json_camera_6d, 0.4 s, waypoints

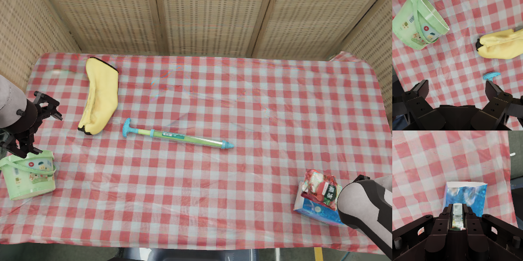R 440 205 727, -2 33 94, -30 90 -32, 14. L -365 8 613, -2 33 94, 36 -88 32, 85. Camera 864, 2 -33 -94
{"right": {"position": [0.440, 0.205, 0.727], "rotation": [0.955, 0.287, -0.076, -0.296, 0.900, -0.321], "gripper": 0.014}, "left": {"position": [-0.365, 0.008, 0.613], "rotation": [-0.934, -0.342, 0.101, 0.356, -0.878, 0.319], "gripper": 0.085}}

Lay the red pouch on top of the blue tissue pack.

{"right": {"position": [0.449, 0.237, 0.720], "rotation": [0.955, 0.286, -0.077, -0.295, 0.900, -0.321], "gripper": 0.000}, "left": {"position": [-0.365, 0.008, 0.613], "rotation": [-0.935, -0.341, 0.101, 0.355, -0.879, 0.319], "gripper": 0.085}}
